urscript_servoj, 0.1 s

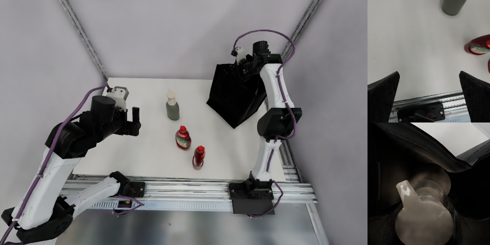R joints 1 124 132 -62 -25 -28, 515 -242 240, 53 43 -73, 61 -79 -2, 48. L joints -31 53 80 -68 -17 -13, 199 235 323, 76 -13 -63, -18 -98 -1, 86. Camera -119 11 855, 51 1 -86, 2 -100 0
servoj([0.0150, 2.1670, 2.3089, -1.0818, -0.4374, -0.4939]) # right
rq_move(114) # right
servoj([-0.5435, 0.9243, 1.3906, -1.1927, -0.2936, -0.2254]) # left
rq_move(0) # left

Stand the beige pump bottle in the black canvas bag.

servoj([-0.0319, 2.2109, 2.3044, -1.0887, -0.4627, -0.5383]) # right
rq_move(240) # right
